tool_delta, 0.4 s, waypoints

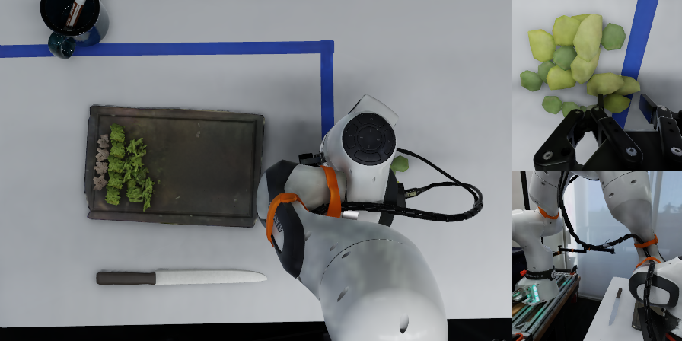R 145 1097 93, 0 100 0, -99 0 -16, 54. Camera 1117, 0 100 7, 100 0 0

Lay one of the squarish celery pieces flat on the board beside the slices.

R491496509500500500501
